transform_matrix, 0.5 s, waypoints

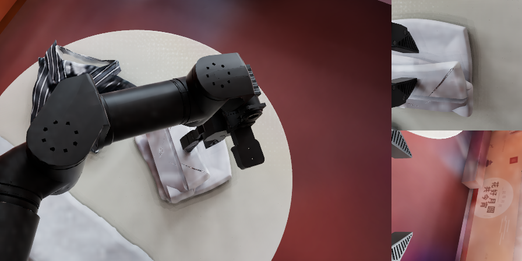R 478 -340 176, 77 21 -60, 26 -97 -1, 108. L 500 133 77, -8 29 -95, -61 74 28, 40. Camera 200 32 957, 35 12 -93, 33 -94 0
right matrix: 0.578 0.258 0.774 0.478 0.146 -0.966 0.213 -0.340 0.803 -0.010 -0.596 0.176; gripper: 0.108
left matrix: -0.787 -0.611 -0.084 0.500 -0.606 0.740 0.292 0.133 -0.116 0.281 -0.953 0.077; gripper: 0.040

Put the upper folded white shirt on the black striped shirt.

left matrix: -0.788 -0.610 -0.084 0.501 -0.604 0.740 0.294 0.133 -0.117 0.283 -0.952 0.076; gripper: 0.000
